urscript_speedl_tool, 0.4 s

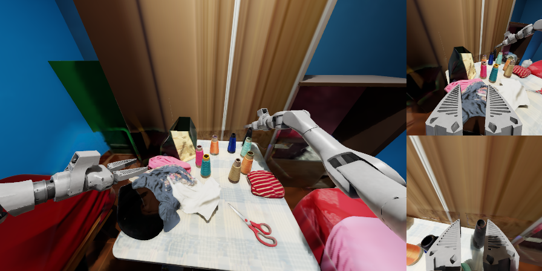R 365 444 784, -9 58 81, 99 0 10, 76. L -293 399 353, 49 46 74, 83 0 -55, 76. Base. Camera 658, 0 56 83, 100 0 0

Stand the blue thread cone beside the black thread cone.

speedl(in_tool([-0.055, -0.203, -0.135, 0.09, 0.00, -0.10]), a=5) # right
rq_move(91) # right
speedl(in_tool([0.000, 0.000, 0.000, 0.00, 0.00, 0.00]), a=5) # left
rq_move(91) # left
set_base([0.000, 0.000, 0.000])
